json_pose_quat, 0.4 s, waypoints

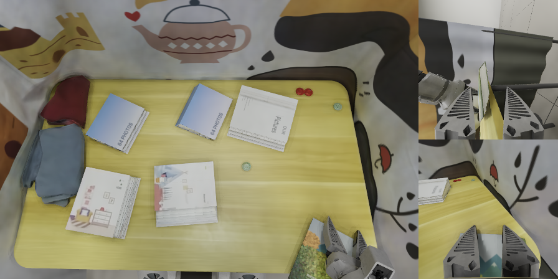R 285 -401 25, 66 -27 -70, -41 -91 -4, 74. L 137 -289 3, 22 -96 -19, -6 18 -98, 94. Camera 278 -47 780, 33 2 -94, 2 -100 -2
{"right": {"position": [0.285, -0.401, 0.025], "rotation": [0.065, 0.901, -0.202, 0.379], "gripper": 0.074}, "left": {"position": [0.137, -0.289, 0.003], "rotation": [0.064, -0.095, 0.765, -0.634], "gripper": 0.094}}

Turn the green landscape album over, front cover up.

{"right": {"position": [0.289, -0.404, 0.071], "rotation": [0.064, 0.893, -0.185, 0.405], "gripper": 0.075}, "left": {"position": [0.147, -0.353, 0.000], "rotation": [0.070, -0.092, 0.749, -0.652], "gripper": 0.093}}
